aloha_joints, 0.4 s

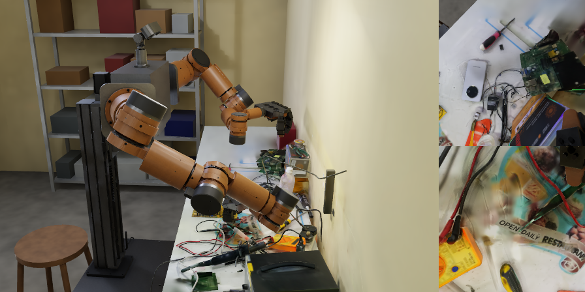R joints 151 -77 -52 4 -124 -106 41, 328 -183 54, -5 12 -99, -16 -98 -11, 54, tips -95 -73 150, -106 -128 153, -82 -147 151, -37 -90 43, -19 -109 35. L joints -134 -88 -36 70 -131 122 -83, 528 345 257, 12 0 -99, 10 100 1, 62, tips -95 72 151, -111 136 155, -87 153 152, -37 90 42, -18 109 35. Camera 435 -1776 951, -10 93 -34, 99 11 0
[-2.342, -1.542, -0.624, 1.217, -2.290, 2.127, -1.452, 0.41, -0.095, 0.072, 0.151, -0.111, 0.136, 0.155, -0.087, 0.153, 0.152, -0.037, 0.090, 0.042, -0.018, 0.109, 0.035, 2.632, -1.341, -0.906, 0.072, -2.169, -1.847, 0.716, 0.36, -0.095, -0.073, 0.150, -0.106, -0.128, 0.153, -0.082, -0.147, 0.151, -0.037, -0.090, 0.043, -0.019, -0.109, 0.035]

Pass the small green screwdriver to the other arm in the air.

[-2.342, -1.542, -0.624, 1.216, -2.290, 2.127, -1.451, 0.40, -0.095, 0.072, 0.151, -0.111, 0.136, 0.155, -0.087, 0.154, 0.152, -0.037, 0.091, 0.042, -0.019, 0.109, 0.034, 2.669, -1.285, -0.722, 0.356, -2.433, -1.572, 0.548, 0.36, -0.092, -0.074, 0.148, -0.106, -0.128, 0.153, -0.084, -0.147, 0.147, -0.037, -0.090, 0.043, -0.019, -0.109, 0.035]
